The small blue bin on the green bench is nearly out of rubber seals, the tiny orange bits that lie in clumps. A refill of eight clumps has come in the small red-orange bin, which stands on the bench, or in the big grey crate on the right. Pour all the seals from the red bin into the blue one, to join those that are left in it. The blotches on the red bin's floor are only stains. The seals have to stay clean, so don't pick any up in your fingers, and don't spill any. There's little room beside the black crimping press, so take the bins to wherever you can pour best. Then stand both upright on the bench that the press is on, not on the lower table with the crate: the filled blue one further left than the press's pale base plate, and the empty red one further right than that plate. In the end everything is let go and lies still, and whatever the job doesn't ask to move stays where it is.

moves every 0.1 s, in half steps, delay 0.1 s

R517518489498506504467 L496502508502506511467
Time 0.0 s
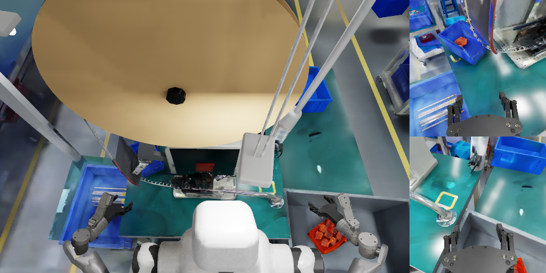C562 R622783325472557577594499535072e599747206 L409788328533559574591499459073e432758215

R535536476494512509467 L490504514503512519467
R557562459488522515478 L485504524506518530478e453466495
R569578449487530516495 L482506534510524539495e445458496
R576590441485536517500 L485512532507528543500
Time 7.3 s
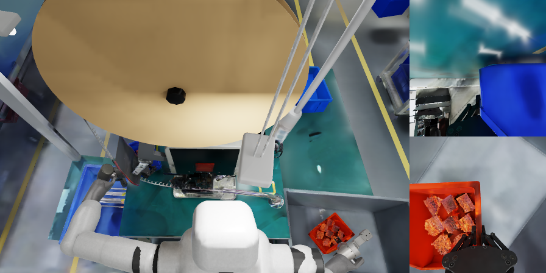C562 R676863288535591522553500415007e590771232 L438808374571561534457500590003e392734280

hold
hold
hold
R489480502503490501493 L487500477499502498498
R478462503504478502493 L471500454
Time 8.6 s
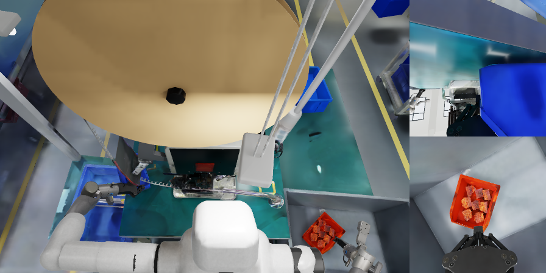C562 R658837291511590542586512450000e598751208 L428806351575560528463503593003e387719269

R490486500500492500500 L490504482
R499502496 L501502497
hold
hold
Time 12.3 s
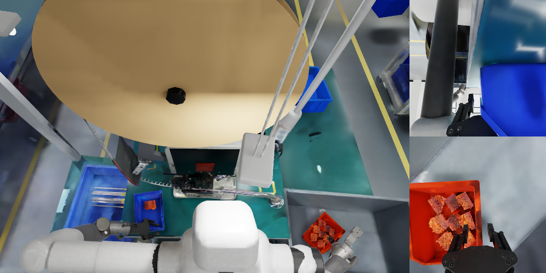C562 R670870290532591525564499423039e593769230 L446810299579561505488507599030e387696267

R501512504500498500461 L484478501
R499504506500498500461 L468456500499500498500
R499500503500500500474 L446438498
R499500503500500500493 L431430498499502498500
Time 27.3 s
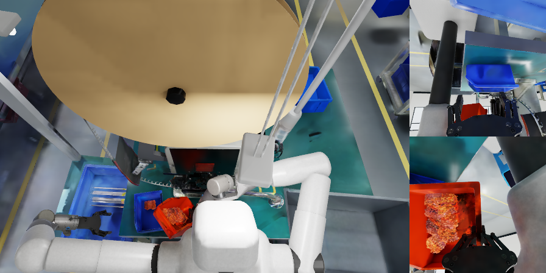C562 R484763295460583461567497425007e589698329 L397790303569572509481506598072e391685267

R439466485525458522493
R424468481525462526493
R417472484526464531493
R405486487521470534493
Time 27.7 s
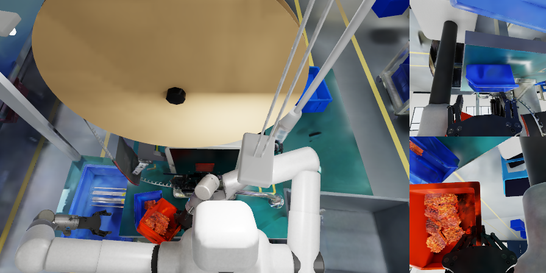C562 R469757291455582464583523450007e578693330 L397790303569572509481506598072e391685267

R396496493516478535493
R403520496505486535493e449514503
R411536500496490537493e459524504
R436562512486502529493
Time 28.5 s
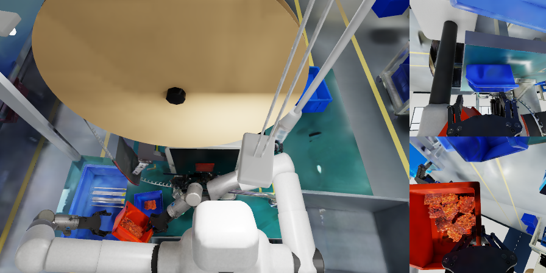C562 R440773293424551460565551443007e566711332 L397790303569572509481506598072e391685267

R480532509468524507493
R478514515468524507493
R481510518469524504493e506542491
R482502520467522505493e509540492
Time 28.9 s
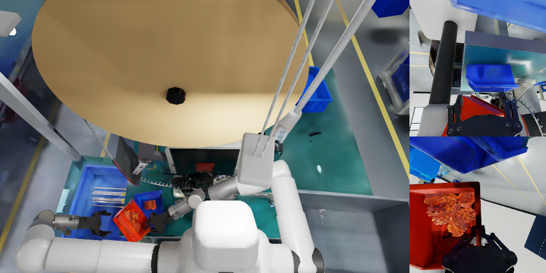C562 R436777295416540463552538423007e567723330 L397790303569572509481506598072e391685267

R483498518468522507493
R490494521468520510493
R495488521467518512493
R501490526470518516493
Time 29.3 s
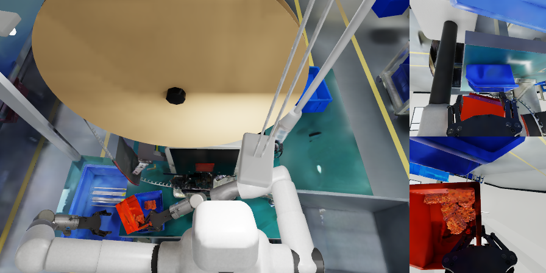C562 R434777298410527467539521410007e570732327 L397790303569572509481506598072e391685267

R503490527469518518493e531566472
R508492526469516521493e531570464
R510494525471514525493
R513496523474512525493
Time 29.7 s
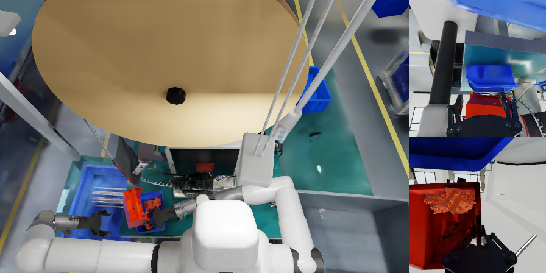C562 R435774303404506473527506404007e575743322 L397790303569572509481506598072e391685267

R516496523474512525493
R518496519475510527493
R520494518476510528493e508560451
R520494518479510529493e503558447
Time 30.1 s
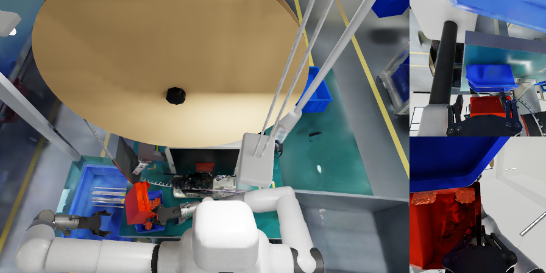C562 R438772306404482480522494403007e577754314 L397790303569572509481506598072e391685267

R520492518480510531493
R516494513484508523493
R510496508490506517493
R505498504496504508493
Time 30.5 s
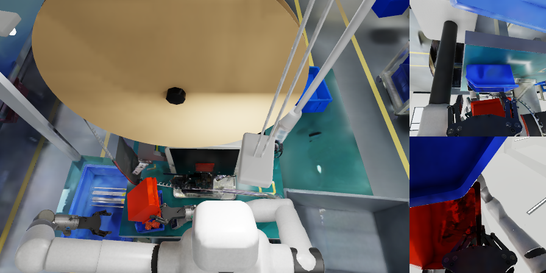C562 R442770308408463487518487403007e577761307 L397790303569572509481506598072e391685267

R501502502
hold
hold
hold
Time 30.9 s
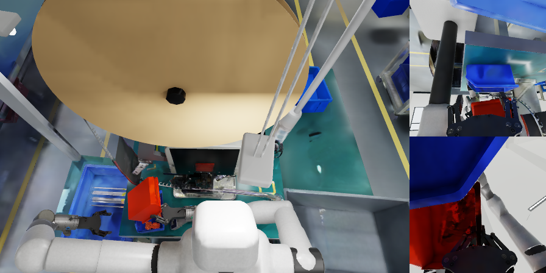C562 R442770309408463488518487402007e577762306 L397790303569572509481506598072e391685267

R494492494491500494493
R485482488485502488493
R480466477473502482493
R477460470466502475493
R482454469462500475493
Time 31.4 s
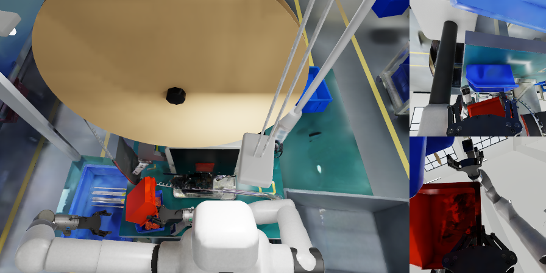C562 R437767305403476497511466407007e580760308 L397790303569572509481506598072e391685267

R484450477460500476493
R492456488460502476493
R499458496461502478493e511500498
R503468505463504481493e510504493
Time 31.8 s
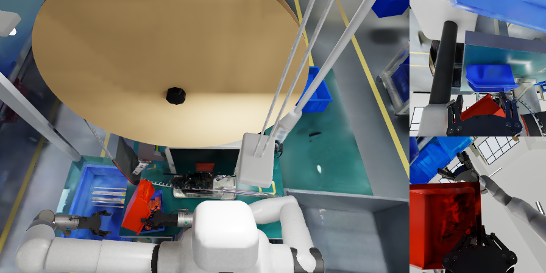C562 R435760303400495503501438422007e582759309 L397790303569572509481506598072e391685267

R506474513467504486493
R507484510477504491493
R506488508486504493493
R504494502493500497493
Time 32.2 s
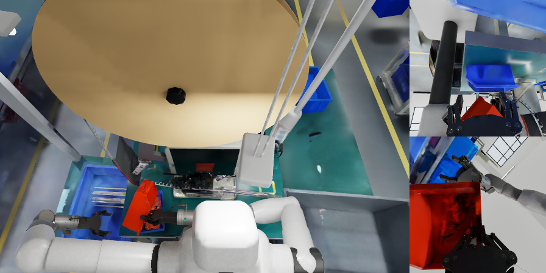C562 R436757304400505506493425435007e583759309 L397790303569572509481506598072e391685267

R501496502
hold
hold
hold
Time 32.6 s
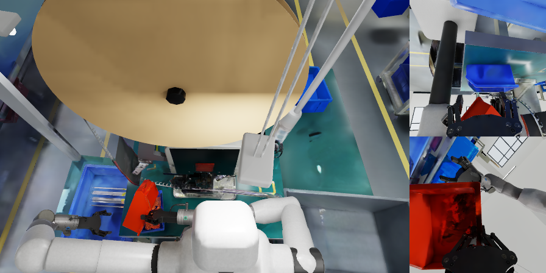C562 R437756304400504506493424435007e583759309 L397790303569572509481506598072e391685267

hold
R503498508491504497493
R506498513481506493493
R511494517467508491493
R515494522459512486493
R517494525457516486493
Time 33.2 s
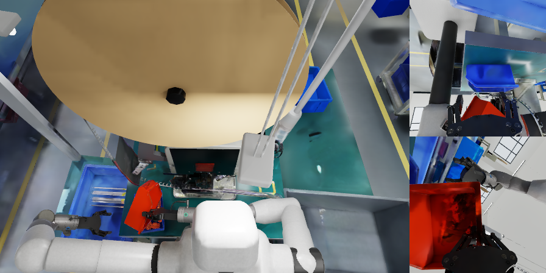C562 R439757309402515511482413454007e583760307 L397790303569572509481506598072e391685267

R518494524455518487493
R520494523454520490493
R522496519454520490493
R524502515453520491493
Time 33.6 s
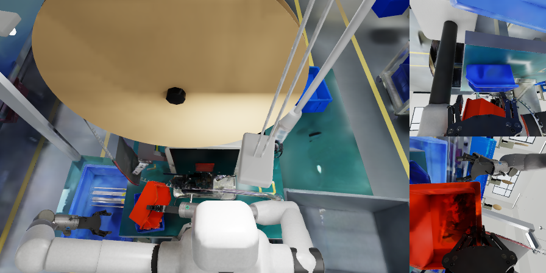C562 R444758314406530517468406489007e582763304 L397790303569572509481506598072e391685267

R525502512454522493493e487526470
R528508510452520494493e489526466
R529508504451518495493
R529516504452520496493
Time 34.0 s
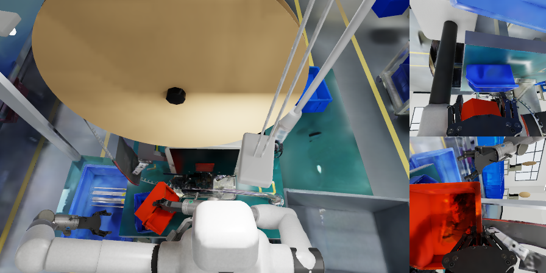C562 R450760316411542518463411527007e580767299 L397790303569572509481506598072e391685267

R526518499453520498493
R528528495451520499493
R528530495451520499493
R532538498450520500493
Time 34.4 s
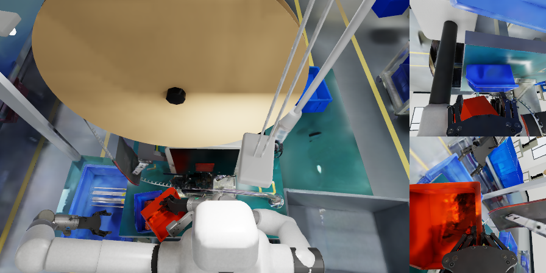C562 R456765316414549515469427560007e580771291 L397790303569572509481506598072e391685267

R532538500451522502493
R537544501452524504493e522518447
R540544502453522505493e524516443
R552550506454522507493
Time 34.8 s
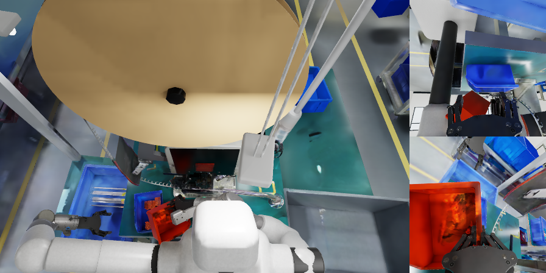C562 R463773317415552511482452586007e584775279 L397790303569572509481506598072e391685267

R558554507452524511493
R578562505454526514493
R594564504458526516493
R613558503463524513493
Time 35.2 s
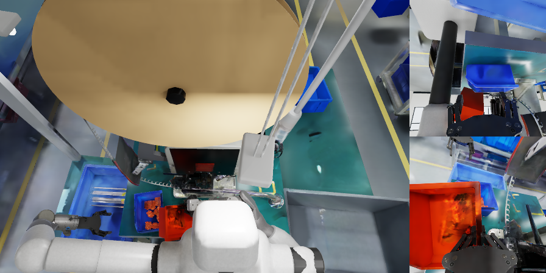C562 R477784318412545510502481598007e592776261 L397790303569572509481506598072e391685267

R624548505469522511493
R632534513476518504493
R632526517481512496493
R632514520486506490493
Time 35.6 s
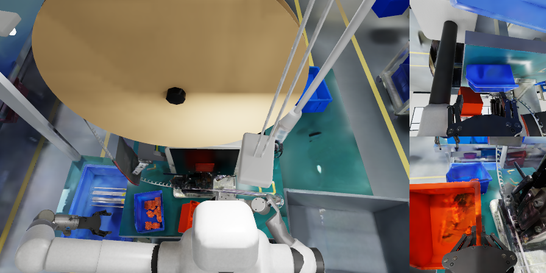C562 R503790321411544513514500599007e605769247 L397790303569572509481506598072e391685267

R633512519490504485493
R635512510493500476493
R635514500493496468493
R630514489493492461493e595412523
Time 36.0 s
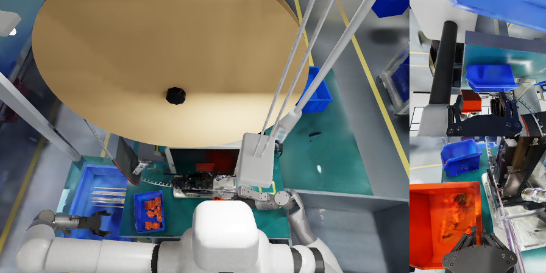C562 R531793323419558510514503599007e619759246 L397790303569572509481506598072e391685267

R629518483493490454493e598394530
R617526484494488448493
R602526487495488450493
R579522492496490459493e545422545
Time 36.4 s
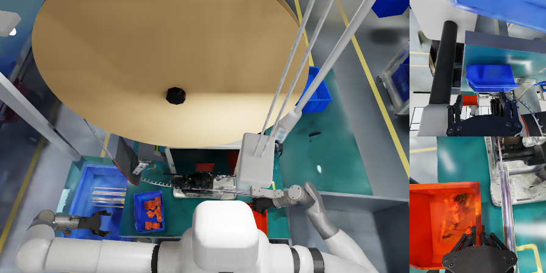C562 R555798320444583502509504600007e633742252 L397790303569572509481506598072e391685267

R565518497495492465493e536428546
R546526500498494475493
R527534501500496486493
R510536493
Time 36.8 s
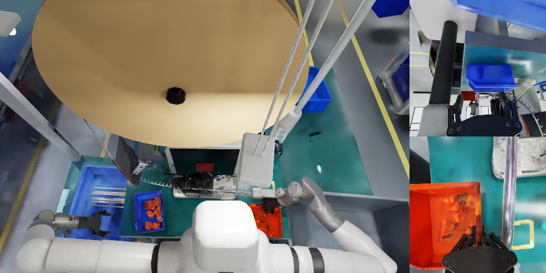C562 R566804321461592499505503600007e638733258 L397790303569572509481506598072e391685267

R497530492e504488509
R496518493e506486508
R504506495
hold
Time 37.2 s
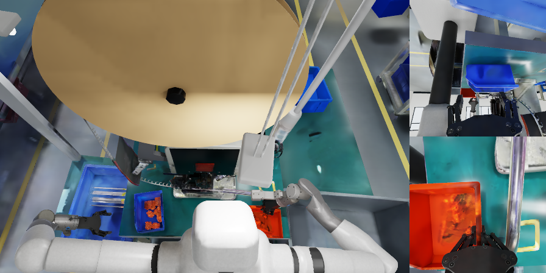C562 R565807320461592499505503600007e639732259 L397790303569572509481506598072e391685267

hold
R499502496
R499502496
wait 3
R499500498498502501524
R500500500498502501524
R502500503500500500519
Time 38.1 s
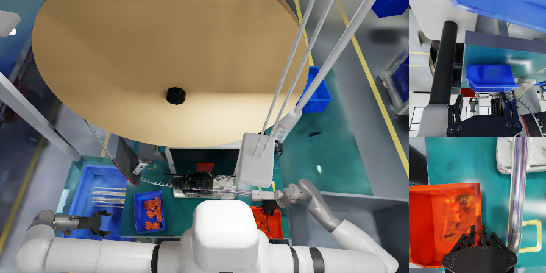C562 R565807320460592498506504600026e639732259 L397790303569572509481506598072e391685267

hold
hold
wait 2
R500480500
R500460500497500499500
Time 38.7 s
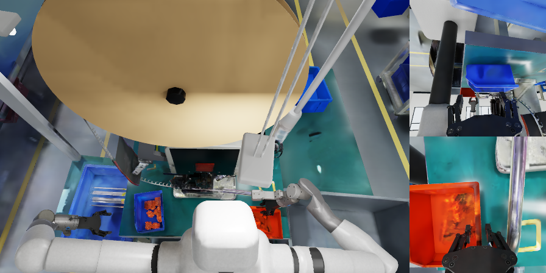C562 R565806320460592498506505600030e639731260 L397790303569572509481506598072e391685267

R507444507496500498521
R510436515498500497521e512462521
R510448518501500497535e511458519
R512464514502498499524
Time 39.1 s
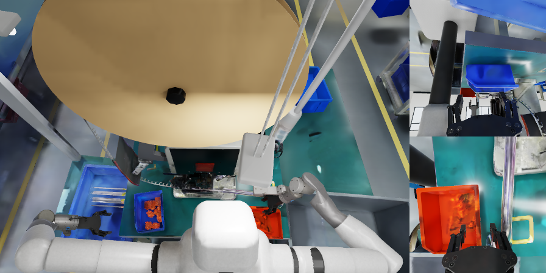C562 R567795322461592496506507600057e641727262 L397790303569572509481506598072e391685267

R506482506500500500514
R503494505
R501500502
hold
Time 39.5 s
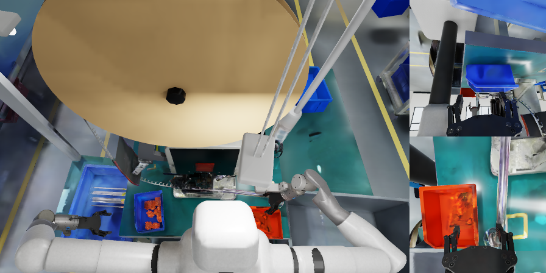C562 R567793322461592496506507600071e641724263 L397790303569572509481506598072e391685267

hold
hold
hold
hold
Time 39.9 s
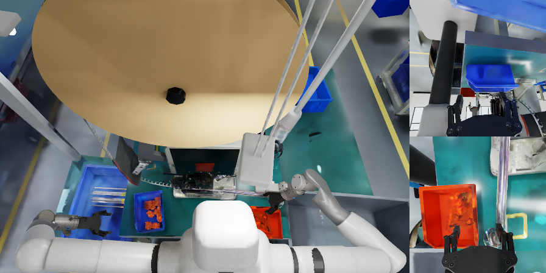C562 R567793322461592496506507600071e641724263 L397790303569572509481506598072e391685267

hold
hold
hold
hold
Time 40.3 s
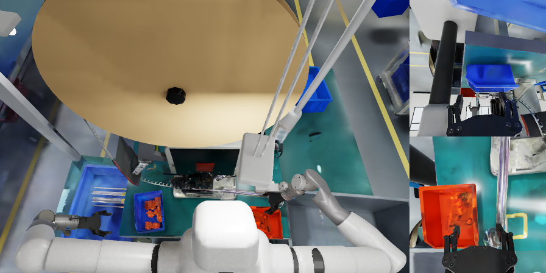C562 R567793322461592496506507600071e641724263 L397790303569572509481506598072e391685267

hold
hold
hold
hold
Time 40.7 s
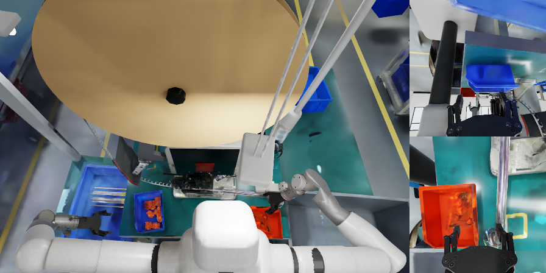C562 R567793322461592496506507600071e641724263 L397790303569572509481506598072e391685267

done
